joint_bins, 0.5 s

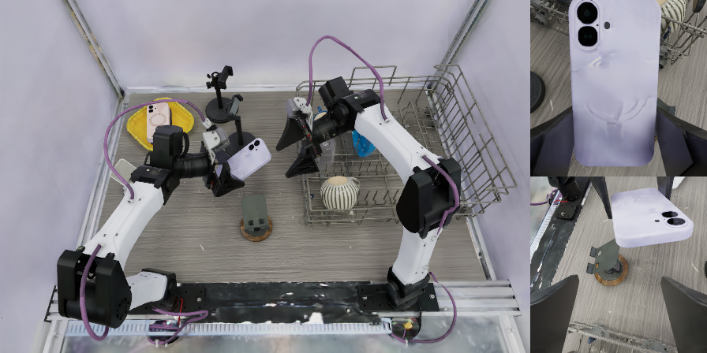R joints 24 108 100 -63 -69 -61, 296 -12 239, -28 90 -32, 96 24 -15, 86. L joints -12 70 51 -16 52 24, 284 116 205, 32 -87 -36, -92 -38 10, 75. Camera -173 32 968, 50 1 -87, -1 -100 -1

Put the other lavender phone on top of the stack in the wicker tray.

122 134 141 113 127 117 255 164 147 180 92 95 111 101
